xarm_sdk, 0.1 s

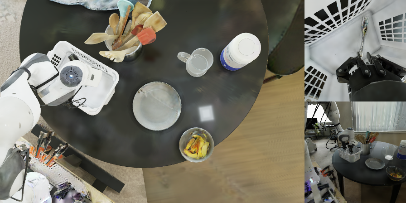R 517 119 25, 11 23 -97, 42 87 26, 33. Camera 506 -248 1385, 5 4 -100, 57 -82 0
arm.set_servo_cartesian([517.1, 118.6, 25.4, 165.2, -0.1, 154.2])
arm.set_gripper_position(317)

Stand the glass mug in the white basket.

arm.set_servo_cartesian([517.0, 118.5, 28.8, 165.2, -0.1, 154.2])
arm.set_gripper_position(318)
